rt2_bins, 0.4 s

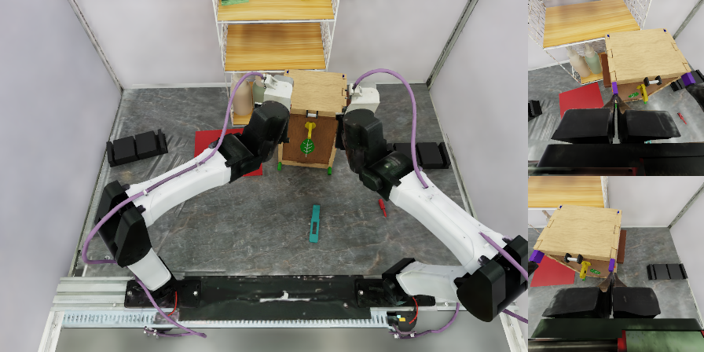R 351 -170 266, 94 0 -33, 0 -100 1, 0. L 371 -8 268, 91 -25 -32, -26 -96 1, 0. Camera -189 12 955, 50 2 -87, 0 -100 -3

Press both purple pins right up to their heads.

0 119 126 121 128 129 127 255 115 129 120 127 128 128 255
